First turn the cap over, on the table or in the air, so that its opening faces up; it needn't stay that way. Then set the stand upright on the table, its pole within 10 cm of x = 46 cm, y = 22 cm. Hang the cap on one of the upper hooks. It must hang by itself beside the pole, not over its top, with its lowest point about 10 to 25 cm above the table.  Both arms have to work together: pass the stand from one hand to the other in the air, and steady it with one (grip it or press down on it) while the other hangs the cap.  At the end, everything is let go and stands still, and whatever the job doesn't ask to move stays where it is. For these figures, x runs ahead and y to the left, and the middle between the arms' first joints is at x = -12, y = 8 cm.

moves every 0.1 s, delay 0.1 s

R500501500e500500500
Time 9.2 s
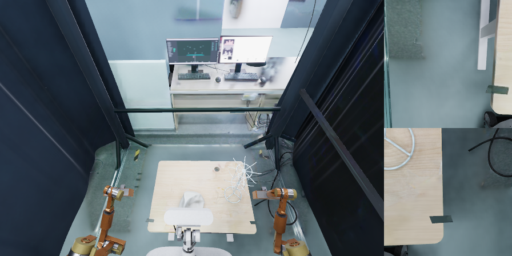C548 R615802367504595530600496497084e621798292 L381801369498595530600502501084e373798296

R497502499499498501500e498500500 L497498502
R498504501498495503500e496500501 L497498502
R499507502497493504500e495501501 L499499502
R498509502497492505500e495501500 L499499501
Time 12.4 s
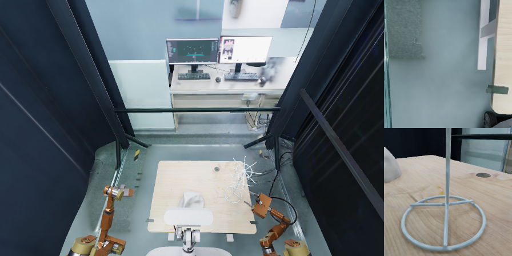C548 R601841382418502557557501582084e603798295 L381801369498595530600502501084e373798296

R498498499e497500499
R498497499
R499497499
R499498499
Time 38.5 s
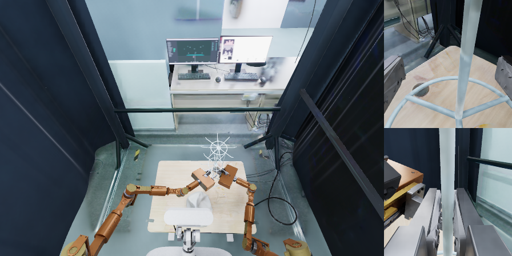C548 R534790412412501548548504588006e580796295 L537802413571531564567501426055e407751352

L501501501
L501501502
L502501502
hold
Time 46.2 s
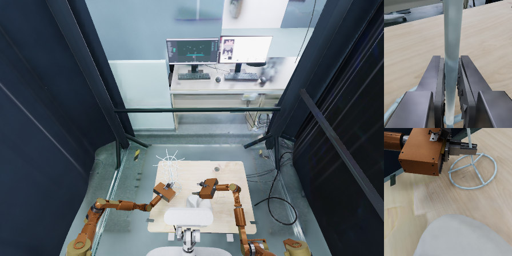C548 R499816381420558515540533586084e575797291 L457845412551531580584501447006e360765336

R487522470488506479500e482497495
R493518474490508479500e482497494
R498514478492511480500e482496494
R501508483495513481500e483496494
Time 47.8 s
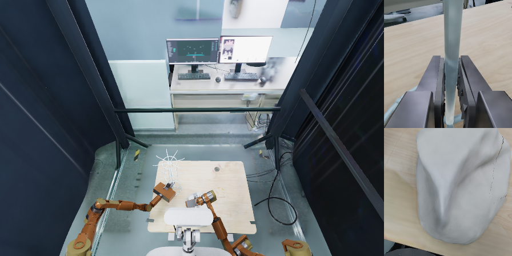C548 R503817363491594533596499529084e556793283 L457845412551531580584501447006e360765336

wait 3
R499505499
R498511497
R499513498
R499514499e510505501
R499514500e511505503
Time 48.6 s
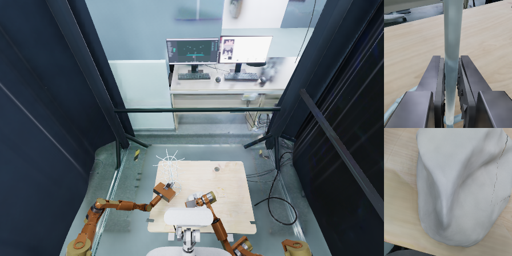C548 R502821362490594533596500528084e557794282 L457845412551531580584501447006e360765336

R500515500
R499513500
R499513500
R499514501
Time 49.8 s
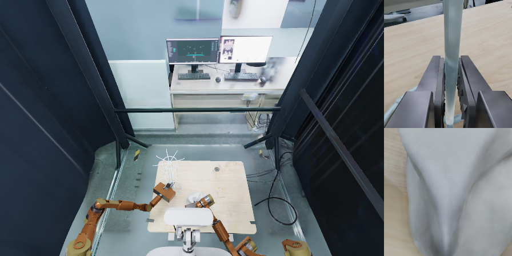C548 R502836364491594533596499528084e563796282 L457845412551531580584501447006e360765336

R499508501
R500508501
R500507501
R500506501
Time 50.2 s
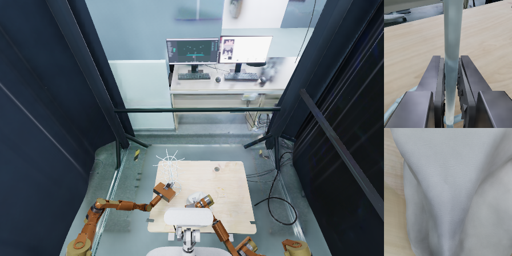C548 R501839364491594533596499528084e564797282 L457845412551531580584501447006e360765336

R500505501
R500505501
R499504500
R500504500
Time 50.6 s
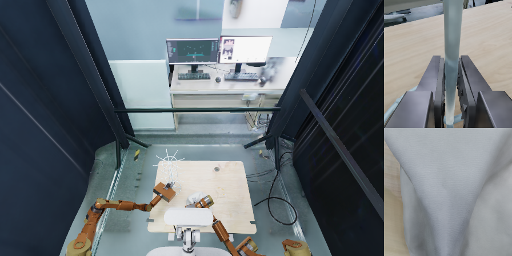C548 R501841364491594533596499528084e564797282 L457845412551531580584501447006e360765336

R500504501
R500504501
R500502500
R500501500
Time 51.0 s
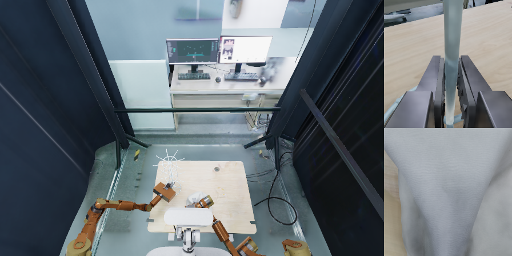C548 R501843365491594533596499528084e564797281 L457845412551531580584501447006e360765336

R500502500
R500503500
R500503501
R499502501
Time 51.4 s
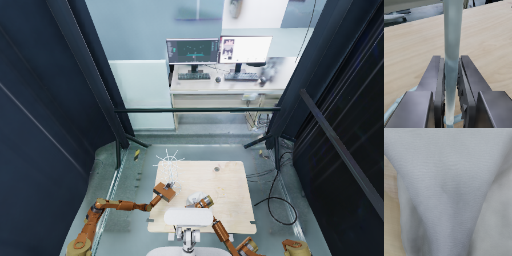C548 R501844365491594533596499528084e564797281 L457845412551531580584501447006e360765336

R499502500
R500502500
R500502501
R500503501
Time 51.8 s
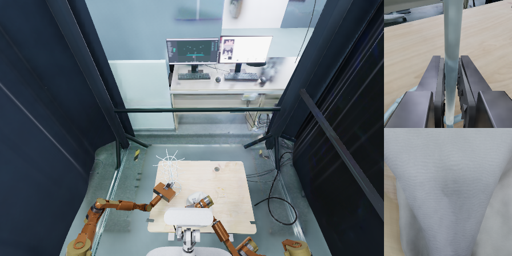C548 R501845365491594533596499528084e564797281 L457845412551531580584501447006e360765336

R500503500
R500502500
hold
R500501500500500500460
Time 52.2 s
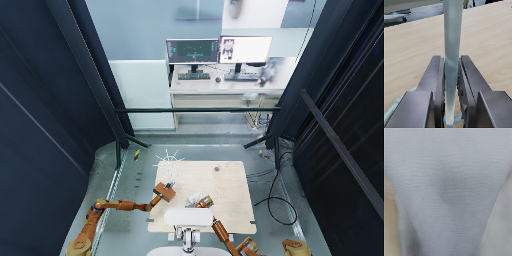C548 R501846365491594533596499528084e565797281 L457845412551531580584501447006e360765336

R500500500500500500460
R500500500500500500460
R500500500500500500460
R500500500500500500460
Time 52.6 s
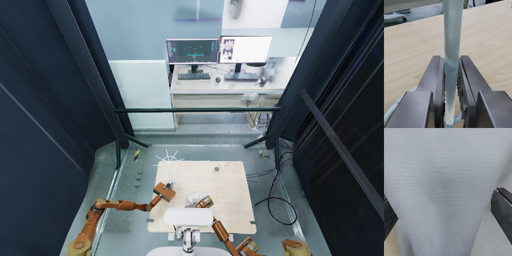C548 R501846365491594533596499528054e565797281 L457845412551531580584501447006e360765336

R500500500500500500460
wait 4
R501494499
R503488498
R505481497503499502490
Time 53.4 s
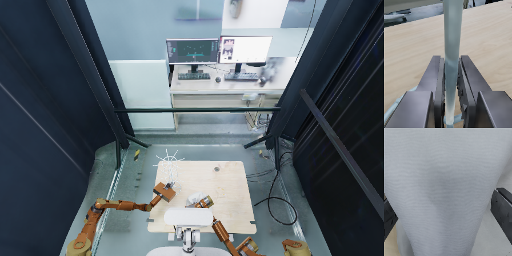C548 R502844364491594533596499528054e566798280 L457845412551531580584501447006e360765336

R505475497506498503490
R506474497509496505490
R506474499512495507490
R506477500514495509490
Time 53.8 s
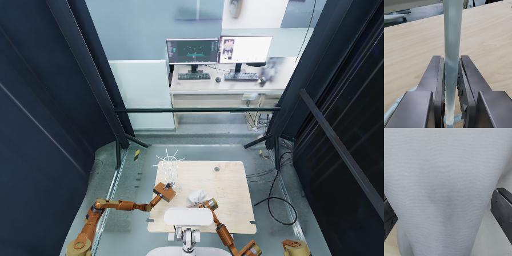C548 R504833364482588544594503533054e572800275 L457845412551531580584501447006e360765336

R504479501516494509490
R505480501516494509490
R505480501515494509490
R505480502515494509490
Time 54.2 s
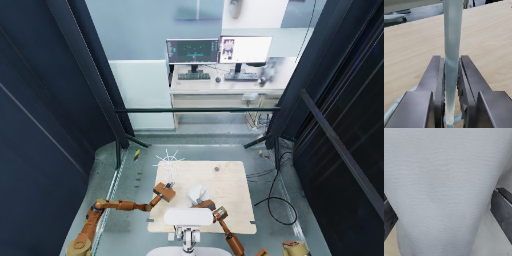C548 R505823365466572561590507542054e586804267 L457845412551531580584501447006e360765336

R504480501516494509490
R504480501516493509490
R504480501516493509490
R503479504516494509490
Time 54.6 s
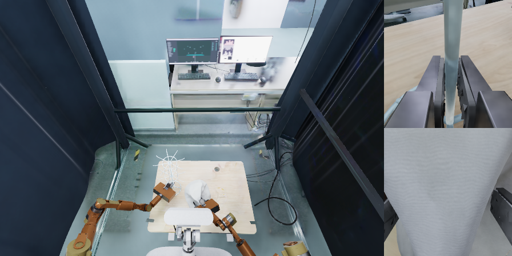C548 R506814366451550572585508553054e603805262 L457845412551531580584501447006e360765336

R501479506515494509490
R498479508515494509490
R496479510516494509490
R494479511516494509490
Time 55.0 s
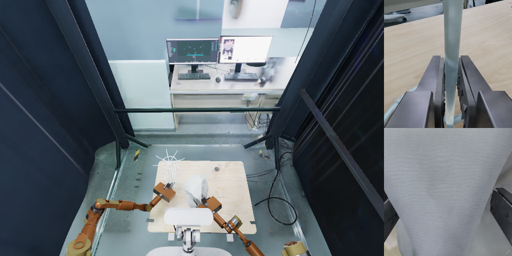C548 R505804368439524575578506562054e616804264 L457845412551531580584501447006e360765336

R494479512516494509490
R494478512516494509490
R494478512516494509490
R493477512516494509490
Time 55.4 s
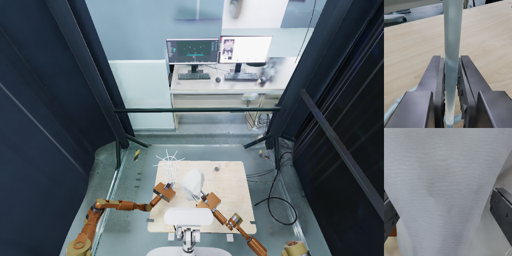C548 R502794373430497572572500570053e621803272 L457845412551531580584501447006e360765336

R493477513516494509490
R494480511514494508490
R495483509512495507490
R497487507509497505490
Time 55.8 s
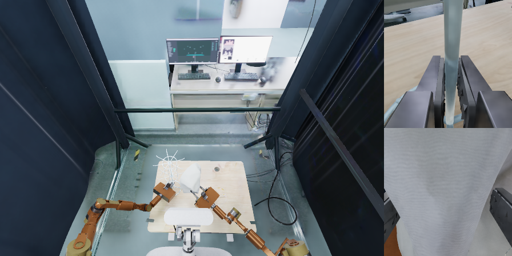C548 R500786377426474562566494575053e621802280 L457845412551531580584501447006e360765336

R498492505506498503490
R499496502503499502490
hold
hold
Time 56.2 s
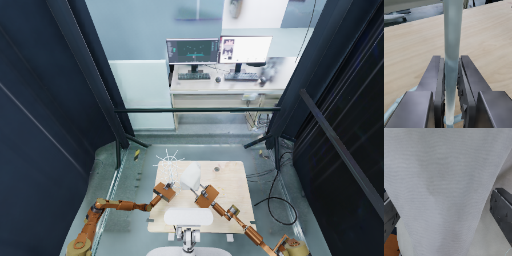C548 R499785379426470560565492576053e620802284 L457845412551531580584501447006e360765336

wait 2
R495500502
R491501505
R488500507
R488500507
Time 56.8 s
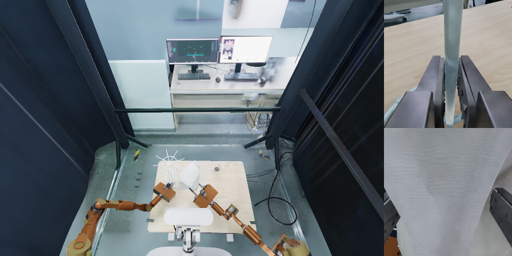C548 R496785380426469560565492576053e617802285 L457845412551531580584501447006e360765336

R488500507
R489501507
R490500507
R491500507
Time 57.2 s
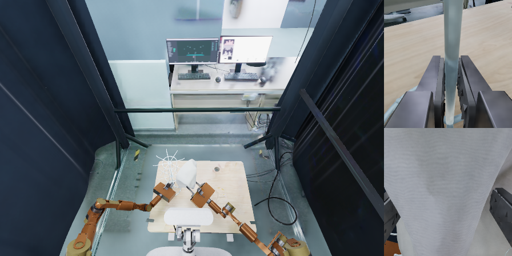C548 R492785384426469560565492576053e612802288 L457845412551531580584501447006e360765336

R493500505e488501499
R493501505e488501498
R494501506
R494500505
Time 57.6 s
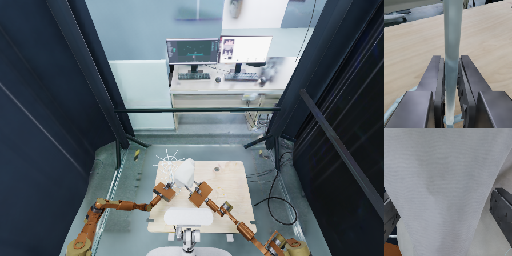C548 R488786385426469559564492576053e608802289 L457845412551531580584501447006e360765336

R494500504
R496500503
R497501503
R497502503
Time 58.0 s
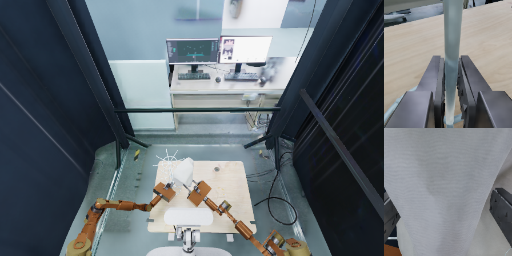C548 R487786387426469560565492576053e606802290 L457845412551531580584501447006e360765336

R496502503
R497501503e492501497
R497501503e492501496
R498500502
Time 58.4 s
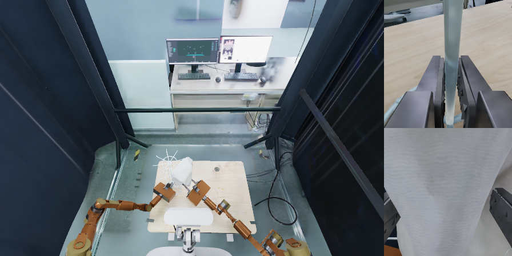C548 R485787389426469560565491576053e604802290 L457845412551531580584501447006e360765336

R499501500
R500503500
R499503501
R499502501
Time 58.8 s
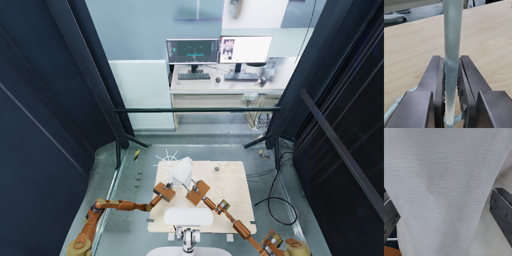C548 R485788389426469559564492576053e603802290 L457845412551531580584501447006e360765336

R500502501
R500502501
R499502500e495501494
R500502500e495502493
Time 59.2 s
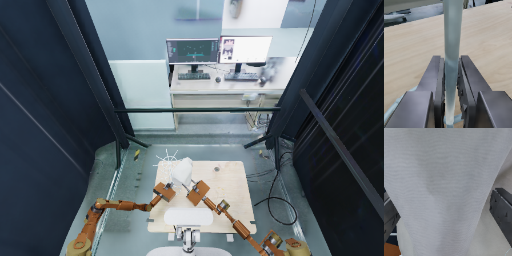C548 R485790389426469560565491576053e602802289 L457845412551531580584501447006e360765336

R500502500
R500502500
R500503500
hold
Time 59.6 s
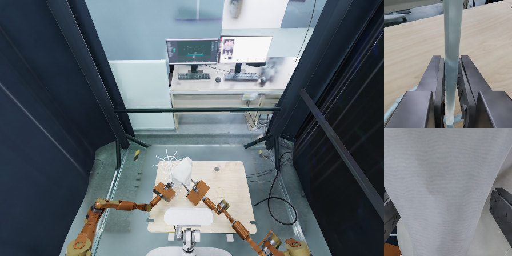C548 R485790389426469559564491576053e601803289 L457845412551531580584501447006e360765336

R500501500
R500502500
hold
hold
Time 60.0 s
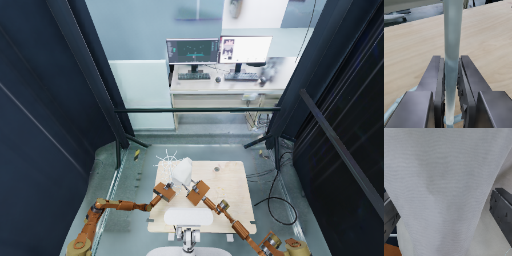C548 R485790389426469559564492576053e600803288 L457845412551531580584501447006e360765336

Re497501495
Re497501495
hold
R500500500500501500532
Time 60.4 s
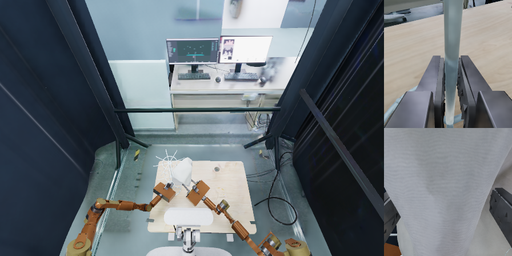C548 R485790389426469560565491576053e599803287 L457845412551531580584501447006e360765336

R500500500500501500532
R500500500500500500522
hold
hold
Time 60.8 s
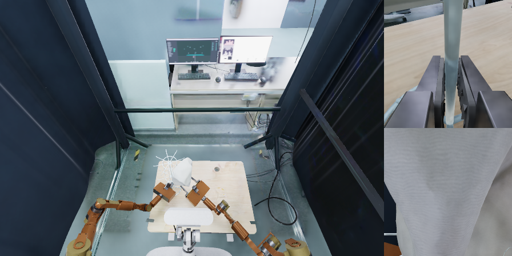C548 R485790389426469560565491576084e599803287 L457845412551531580584501447006e360765336

hold
hold
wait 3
R514504490e514502489
R545508468e542505465
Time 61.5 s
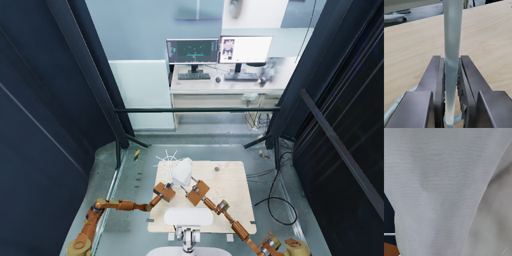C548 R487791388426469560565491575084e604803283 L457845412551531580584501447006e360765336

R565511449e562503446
R553509455e553499454
R523504479e524498479
R505501495
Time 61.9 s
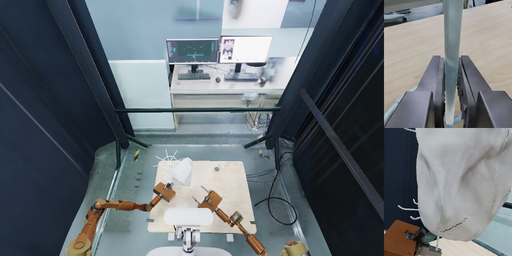C548 R506794372426470560565491576084e619804270 L457845412551531580584501447006e360765336

hold
hold
hold
L500500500500500500540
L500500500500500500540
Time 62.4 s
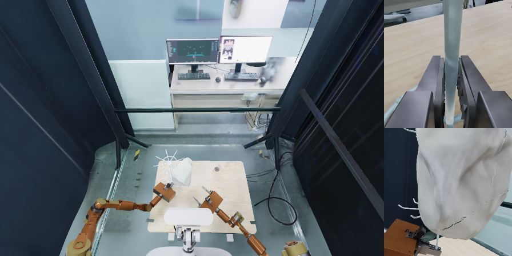C548 R506794372426469560565491576084e620804269 L457845412551531580584501446021e360765336

L500500500500500500540
L500500500500500500539
L500500500500499500527
L499500500500499500506
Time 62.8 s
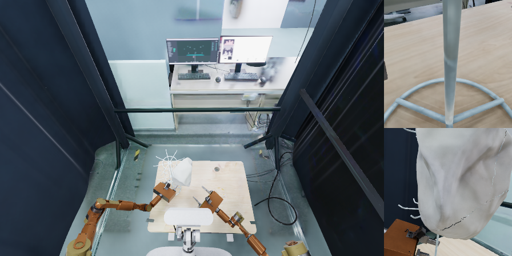C548 R506794372426469560565491576084e620804269 L457846412550532580585501447083e360765336

hold
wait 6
L496499494e494499498
L487495478e480497493
L477490462e466495487
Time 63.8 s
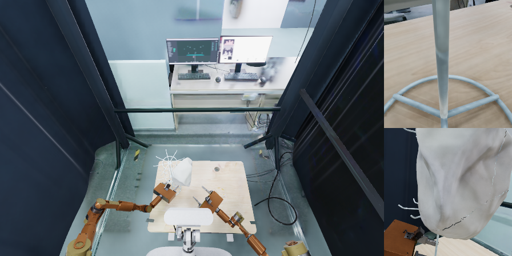C548 R506794372426469560565491576084e620804269 L457844407551531580584500446083e356765335

L470485457e459492483
L473483460e462491483
L481487474e474492488
L491494490e489496495
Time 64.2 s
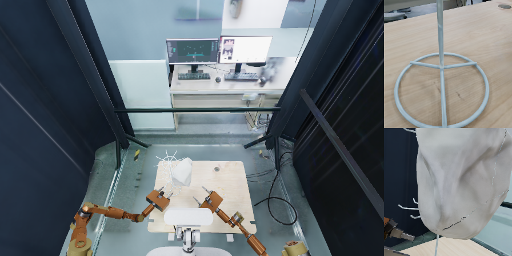C548 R506794372426469560565491576084e620804269 L446839391551532580584500446083e344763330

L497499498
hold
hold
hold
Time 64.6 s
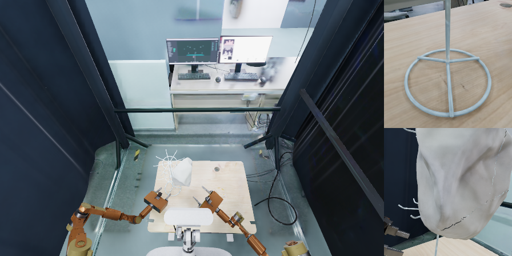C548 R506794372426469560565491576084e620804269 L444839391550532580585501447083e342762328

hold
hold
hold
hold
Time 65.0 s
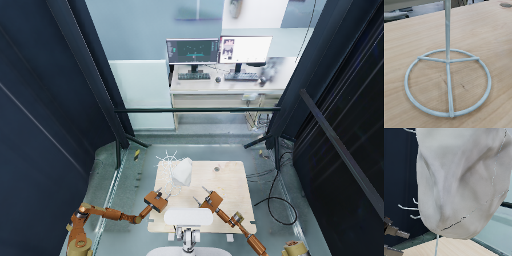C548 R506794372426469560565491576084e620804269 L444839391550532580585501447083e342762328

hold
hold
hold
hold
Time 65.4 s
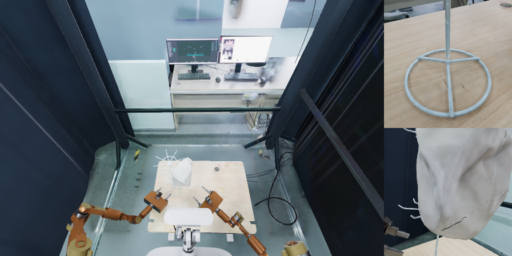C548 R506794372426469560565491576084e620804269 L444839391550532580585501447083e342762328

hold
hold
hold
hold
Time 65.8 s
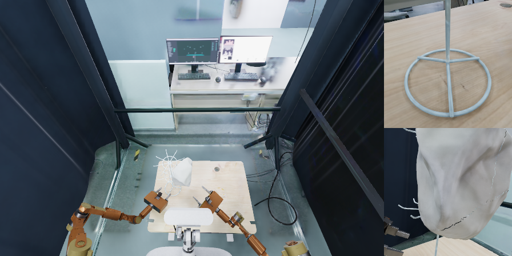C548 R506794372426469560565491576084e620804269 L444839391550532580585501447083e342762328

done
